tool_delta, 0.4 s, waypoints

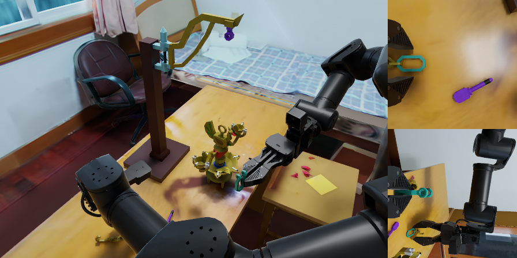R 141 580 525, -76 21 -62, -63 0 77, 8. L -196 730 472, 0 100 10, 65 7 -75, 46. Camera 760, 0 61 79, 100 0 0

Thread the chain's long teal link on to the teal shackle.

R500500500500501500492 L500500513500500501499
